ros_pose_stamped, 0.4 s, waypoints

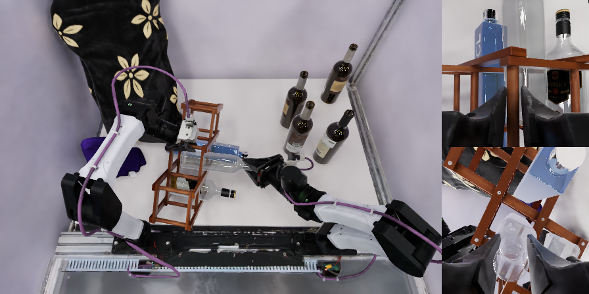R 236 -52 157, 78 56 -28, -30 -4 -95, 31. L 262 123 224, -6 -80 -59, -97 20 -17, 12. Camera -160 12 968, 49 3 -87, 1 -100 -3
right_pose: {position: {x: 0.2357, y: -0.0519, z: 0.1569}, orientation: {x: -0.682, y: 0.415, z: -0.236, w: 0.554}}
right_gripper: {position: 0.0307}
left_pose: {position: {x: 0.2625, y: 0.1232, z: 0.2240}, orientation: {x: 0.533, y: -0.715, z: 0.340, w: 0.299}}
left_gripper: {position: 0.0123}

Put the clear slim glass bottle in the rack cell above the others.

right_pose: {position: {x: 0.2456, y: -0.0440, z: 0.1824}, orientation: {x: -0.628, y: 0.440, z: -0.248, w: 0.592}}
right_gripper: {position: 0.0000}
left_pose: {position: {x: 0.2625, y: 0.1231, z: 0.2240}, orientation: {x: 0.536, y: -0.715, z: 0.334, w: 0.298}}
left_gripper: {position: 0.0000}
